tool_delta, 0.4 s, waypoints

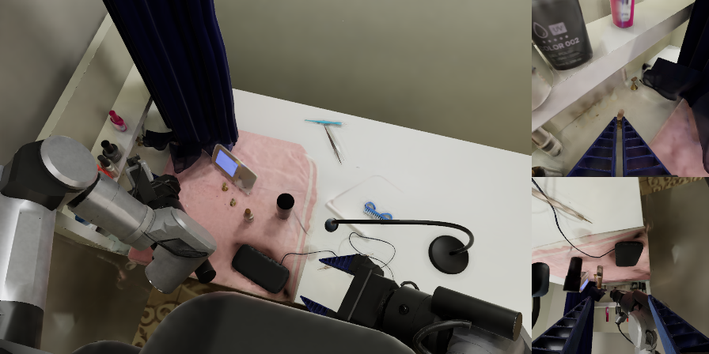R 91 699 70, -62 69 36, -50 0 -87, 74. L -286 781 319, -50 38 78, 86 11 50, 9. Camera 818, 0 93 37, 100 0 0

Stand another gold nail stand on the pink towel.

R500500500500500500501 L481551436449502534491
